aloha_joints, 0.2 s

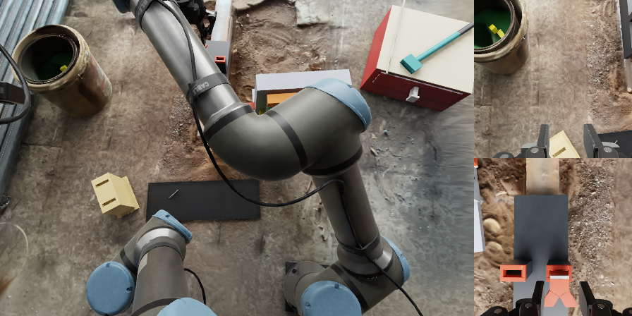R joints -54 -141 -30 -107 95 -143, 687 130 222, -19 0 -98, 1 100 0, 36. L joints -37 -63 -99 -96 76 51, 359 390 436, 34 0 -94, 0 -100 0, 35. Camera 159 -57 831, 27 6 -96, 8 -100 -4
[-0.653, -1.094, -1.727, -1.681, 1.326, 0.884, 0.40, -0.935, -2.458, -0.526, -1.874, 1.658, -2.499, 0.41]

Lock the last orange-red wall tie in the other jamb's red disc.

[-0.653, -1.094, -1.727, -1.681, 1.326, 0.884, 0.41, -0.934, -2.452, -0.537, -1.865, 1.656, -2.499, 0.41]
